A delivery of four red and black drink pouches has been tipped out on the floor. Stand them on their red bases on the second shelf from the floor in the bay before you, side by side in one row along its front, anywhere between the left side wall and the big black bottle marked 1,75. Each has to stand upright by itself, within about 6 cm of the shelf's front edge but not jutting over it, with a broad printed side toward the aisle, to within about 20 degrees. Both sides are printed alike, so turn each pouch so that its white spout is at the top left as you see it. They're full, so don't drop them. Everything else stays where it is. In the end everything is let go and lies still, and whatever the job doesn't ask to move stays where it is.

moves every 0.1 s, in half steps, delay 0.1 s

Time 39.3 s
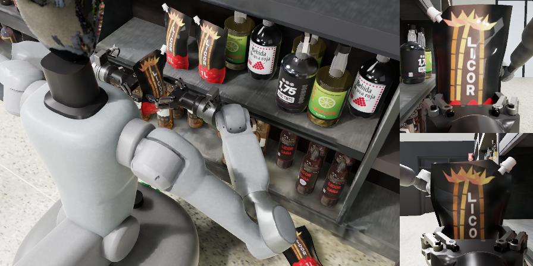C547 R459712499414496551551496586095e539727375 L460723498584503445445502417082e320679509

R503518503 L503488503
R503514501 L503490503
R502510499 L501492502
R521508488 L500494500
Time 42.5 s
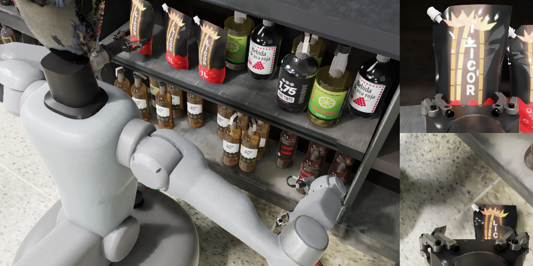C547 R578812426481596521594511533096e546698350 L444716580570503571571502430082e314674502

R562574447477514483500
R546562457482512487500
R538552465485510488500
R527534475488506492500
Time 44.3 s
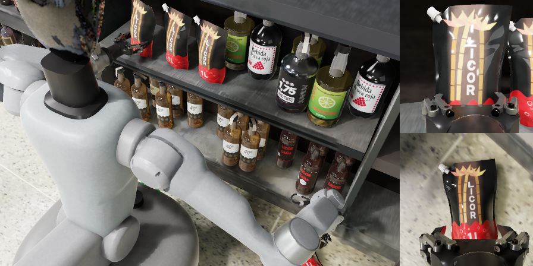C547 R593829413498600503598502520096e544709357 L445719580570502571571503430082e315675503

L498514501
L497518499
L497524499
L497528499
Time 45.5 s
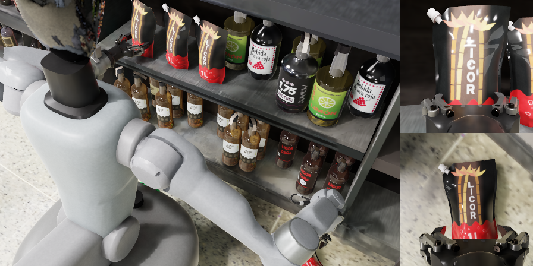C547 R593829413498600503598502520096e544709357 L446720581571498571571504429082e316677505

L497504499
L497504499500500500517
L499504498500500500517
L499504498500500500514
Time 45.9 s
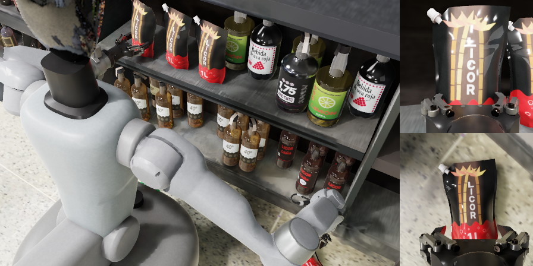C547 R593829413498600503598502520096e544709357 L446719581571497571571504429087e316677505

L497518499497500503505
L497518499
L498512501
L496508501
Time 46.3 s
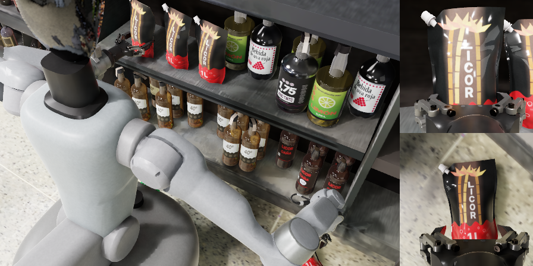C547 R593829413498600503598502520096e544710357 L446719581571497571571504429097e316677505

R503520501502496499500 L486506490
R506540504504490499500 L476504477
R502542499500492500500 L463502458
R500530496500494500500 L457502448
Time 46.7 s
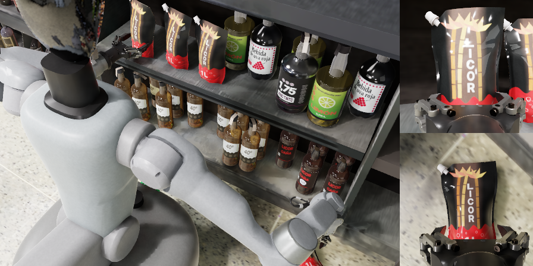C547 R594833414498600505597500525096e543712359 L442720578571498571571504430097e314675502

R499544498 L458504450
R500566496 L464502456
R494570496 L476502469
R494560496 L486502480
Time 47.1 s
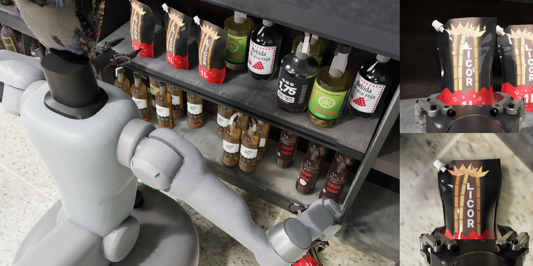C547 R594843414499600505596500527096e542718363 L434721569571498571571504430097e309670495

R498542494 L496498489
R497528497 L499498496
R499514496
R501506497
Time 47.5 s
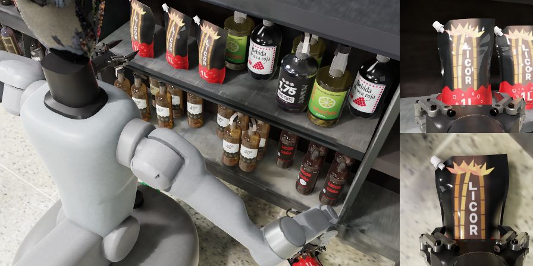C547 R594850414498600505596500527096e540723368 L432721567571498571571504429097e308669493

R500502496
R500500496
R500500496
R500500496
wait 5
R499500498498500501460
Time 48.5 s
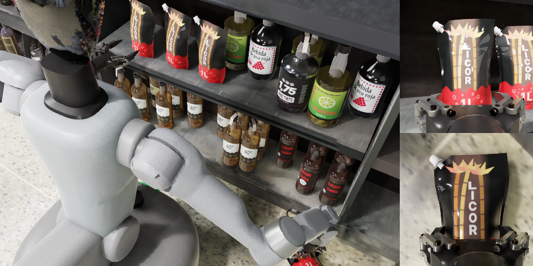C547 R594850414498600505596500527096e540723368 L433721567571498571571504429097e308669493

R499500498500500500460
R499500503501502502460
R499502503500502500460
R499502503500500500460
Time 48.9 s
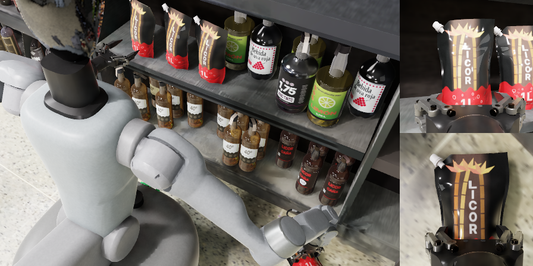C547 R594850414498600505596501526084e540723368 L433721567571498571571504429097e308669493

R499502503500500500460
R500478500
R502456499
R491422503508498499490
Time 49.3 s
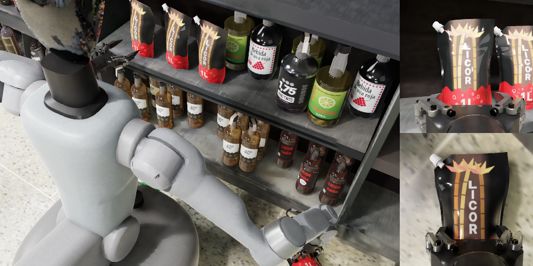C547 R593849413497600503596502526083e540721366 L433721567571498571571504429097e308669493

R490396512516498496490
R469384526525496493490
R458380543534494487490
R447386554536494487490
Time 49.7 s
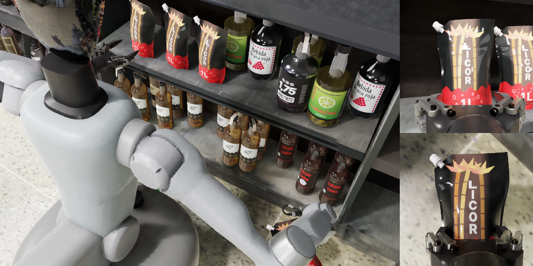C547 R586833413499599516597497526083e542707351 L433721567571498571571504429097e308669493

R450392561536496487490
R453400564534496487490
R453406564531496486490e524388502
R452408571531498486490e495432481
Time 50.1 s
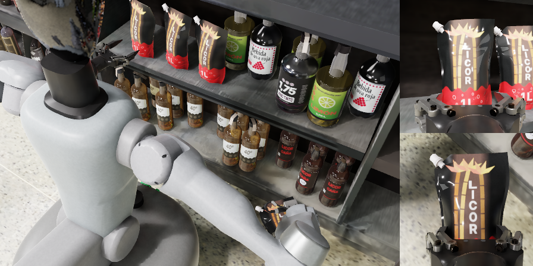C547 R574817420507593537596484523083e542685340 L433721567571498571571504429097e308669493

R466428564524500491490
R463412580533502490490
R456394582539506485490e417532420
R430382588545510490490
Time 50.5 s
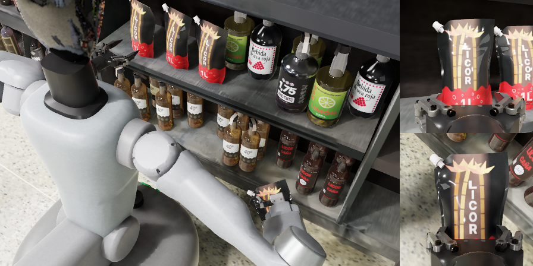C547 R565805429514584552594472519083e536681332 L433721567571498571571504429097e308669493

R430376592547510489490
R436372592547508489490
R436372588545508490490
R438372587545510490490
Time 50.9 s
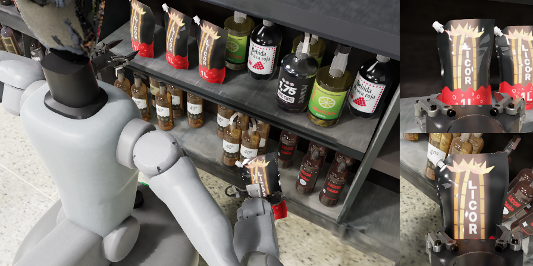C547 R552785443525564572593462502083e521686321 L433721567571498571571504429097e308669493

R441368588546510492490e444550482
R443364587545510494490e449558489
R449360587545510496490
R451358586547510495490
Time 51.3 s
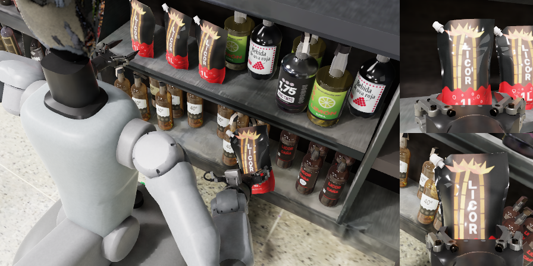C547 R542765458535541584590459483083e511696318 L433721567571498571571504429097e308669493

R457354584547510493490
R458354582544510497490
R463352580544510499490e464612547
R466348576544510499490e458622565
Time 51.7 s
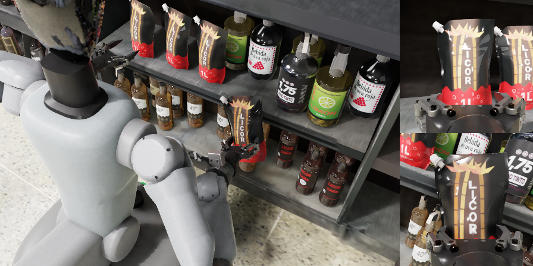C547 R535742474543516589586463465083e507713324 L433721567571498571571504429097e308669493

R477348575543512501490
R479346576544512503490
R494358588544514503490
R505374599541516506490
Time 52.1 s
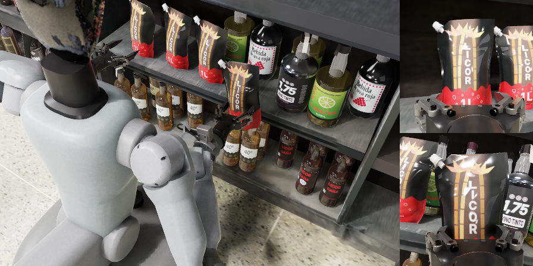C547 R531719491551494586582475449083e500737342 L433721567571498571571504429097e308669493

R526426604533518509490e455598683
R534462603527518509490e461566666
R537496582518516508490
R529500566513512506490
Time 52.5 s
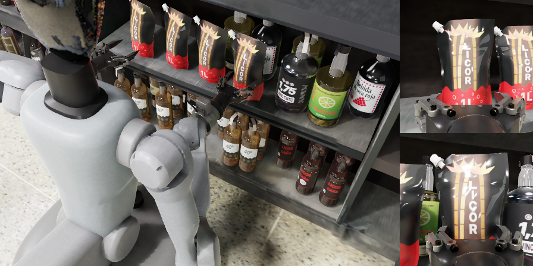C547 R536710512562483577576491436083e493754374 L433721567571498571571504429097e308669493

R522496543510508503490
R515488529509504501490e527498539
R508478510508502499490e533494520
R501472502505500496490
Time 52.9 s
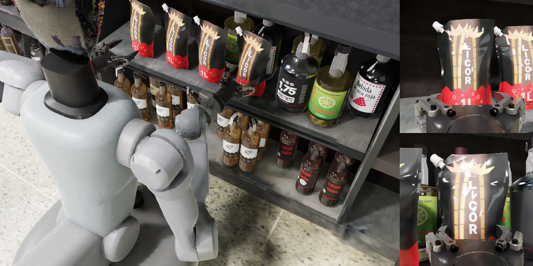C547 R540714521566483573573496432083e493756385 L433721567571498571571504429097e308669493

R499472496506500498490
R500470496508502497490
R500468496508502497490
R501470497507500495490
